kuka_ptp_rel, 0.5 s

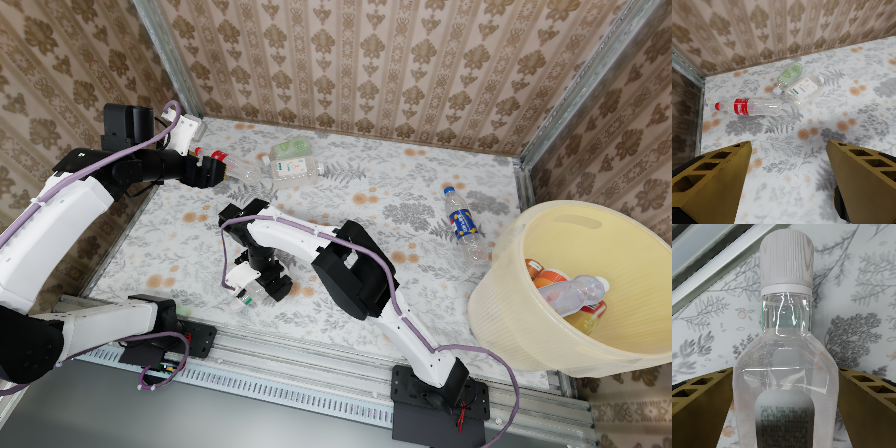R joints 63 138 115 -67 -14 -85, 158 132 20, -22 9 -97, 50 87 -3, 90. L joints -3 63 61 -39 11 10, 328 275 245, 73 -19 -66, -25 -97 0, 76. Camera -92 -100 751, 53 10 -84, 19 -98 0

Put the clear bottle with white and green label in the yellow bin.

R: PTP_REL {A1 0.03, A2 0.13, A3 0.07, A4 -0.07, A5 -0.09, A6 -0.13}
R: GRIP(48.1)
L: GRIP(76.1)
